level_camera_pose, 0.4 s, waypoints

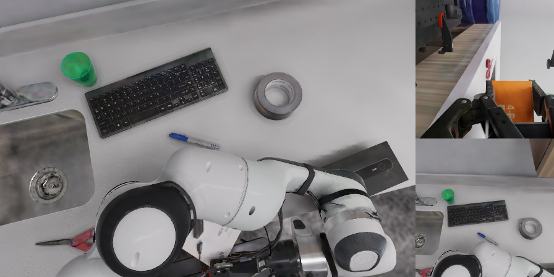R 21 683 -94, -98 17 -9, -17 -99 -1, 41. Camera 758, 0 97 26, 100 0 0
R505671227402517491483401499041

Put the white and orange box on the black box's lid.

R523652240417517447486401490001
